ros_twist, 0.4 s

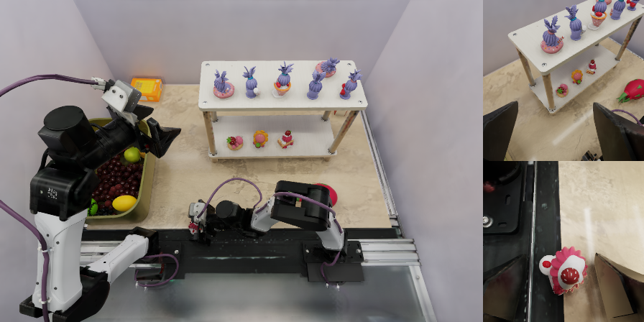R 84 170 25, 2 94 -35, 100 -3 -1, 80. L 209 184 471, 78 -61 -15, -62 -79 0, 86. Camera -167 9 954, 49 -1 -87, -1 -100 1

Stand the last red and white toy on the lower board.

right_twist: {linear: {x: -0.001, y: 0.000, z: -0.002}, angular: {x: -0.01, y: 0.01, z: 0.00}}
right_gripper: {position: 0.041}
left_twist: {linear: {x: 0.000, y: 0.000, z: 0.000}, angular: {x: 0.00, y: 0.00, z: 0.00}}
left_gripper: {position: 0.086}
